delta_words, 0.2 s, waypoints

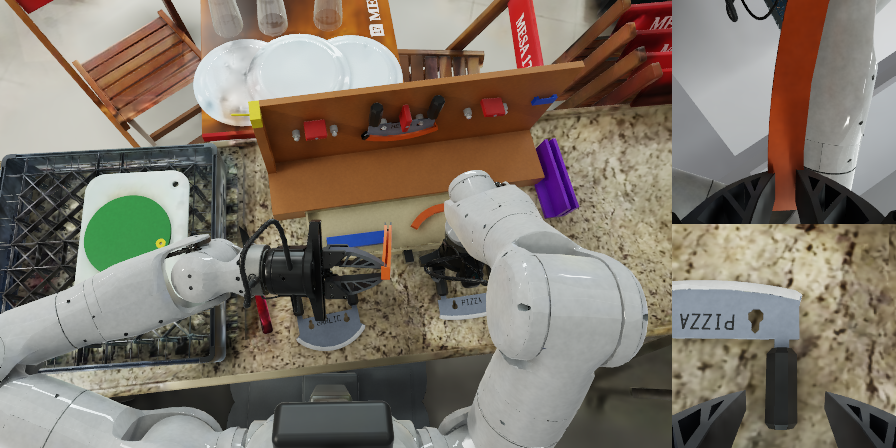R 252 890 170, 3 95 -30, -99 -1 -15, 43. L 70 589 117, 99 -16 -3, -5 -49 87, 18. Camera 974, 1 95 30, 100 -1 0

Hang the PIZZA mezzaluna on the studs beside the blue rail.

R right 1 down 25 near 7 tipaway 0 open 1 L right 0 close 18
